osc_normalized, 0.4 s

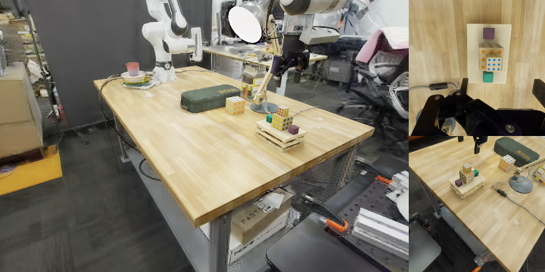R 483 -121 226, 0 0 -100, 10 99 0, 88. Camera 16 563 460, 72 -50 -49, -58 -82 -1

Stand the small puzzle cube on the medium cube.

[0.000, 0.000, 0.000, 0.000, 0.000, 0.000, -0.99]
